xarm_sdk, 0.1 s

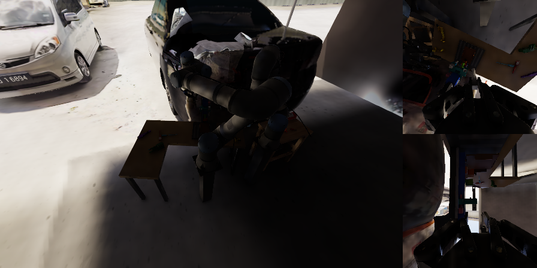R 350 27 777, 37 89 -26, -93 37 -3, 42. L 365 209 879, 16 -16 -97, 0 99 -16, 16. Camera -509 482 1448, 66 -24 -71, -35 -94 0
right.set_servo_cartesian([350.0, 26.7, 777.2, -174.3, 74.7, -106.4])
right.set_gripper_position(405)
left.set_servo_cartesian([365.0, 209.0, 879.1, -170.5, 9.2, -178.4])
left.set_gripper_position(156)

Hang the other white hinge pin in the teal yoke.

right.set_servo_cartesian([349.9, 26.4, 777.1, -174.4, 74.7, -106.5])
right.set_gripper_position(406)
left.set_servo_cartesian([384.5, 171.8, 851.7, -176.5, 14.3, -195.0])
left.set_gripper_position(0)
